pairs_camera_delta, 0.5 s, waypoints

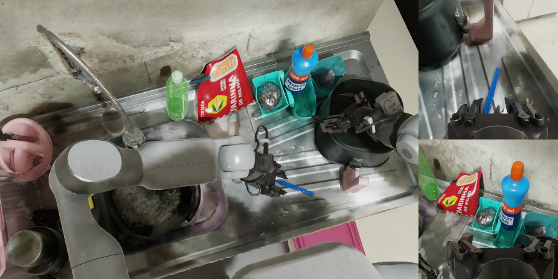R 293 -83 1093, -39 -26 88, 79 -59 18, 89. L 211 128 1214, 58 29 77, -8 95 -30, 41. Camera 1238, 0 -29 -96

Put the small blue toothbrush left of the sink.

R: grip=+1 | L: position x=+19 y=+7 z=+26 rotation rx=+0.0 ry=+0.0 rz=-0.2 grip=-1
